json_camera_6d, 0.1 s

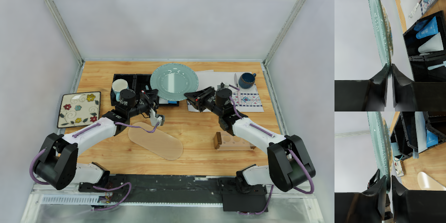R 93 -71 897, -57 -51 64, 19 68 71, 8. L -48 -83 902, 76 -35 55, -23 64 73, 7. Camera 947, -1 -51 -86
{"right": {"position": [0.093, -0.071, 0.897], "rotation": [0.798, -0.527, 0.291, 0.191, 0.680, 0.708], "gripper": 0.008}, "left": {"position": [-0.048, -0.083, 0.902], "rotation": [0.607, 0.682, -0.409, -0.233, 0.644, 0.728], "gripper": 0.007}}

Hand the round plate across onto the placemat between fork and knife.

{"right": {"position": [0.092, -0.072, 0.895], "rotation": [0.798, -0.530, 0.288, 0.188, 0.672, 0.716], "gripper": 0.000}, "left": {"position": [-0.048, -0.081, 0.903], "rotation": [0.607, 0.679, -0.414, -0.238, 0.652, 0.720], "gripper": 0.040}}
